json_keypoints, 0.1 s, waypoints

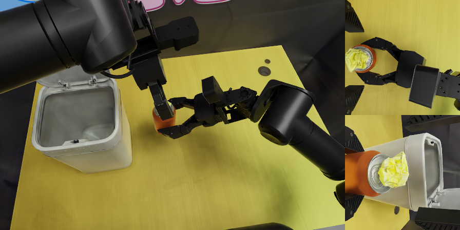R 431 24 207, 12 87 -47, 99 -14 -1, 66. L 431 8 320, 2 -22 -98, -100 -8 0, 92. Camera 141 32 788, 46 -7 -88, -14 -99 0
{"right": {"points": [417.0, -80.8, 263.7, 388.8, 29.9, 207.3, 473.7, 17.9, 206.4]}, "left": {"points": [429.4, 34.3, 436.8, 375.4, 3.7, 319.8, 487.3, 12.5, 319.7]}}

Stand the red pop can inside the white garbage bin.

{"right": {"points": [415.8, -82.5, 283.9, 395.9, 28.3, 227.7, 470.0, 15.8, 227.3]}, "left": {"points": [430.2, 35.2, 436.9, 375.8, 4.2, 319.9, 488.7, 13.2, 319.9]}}
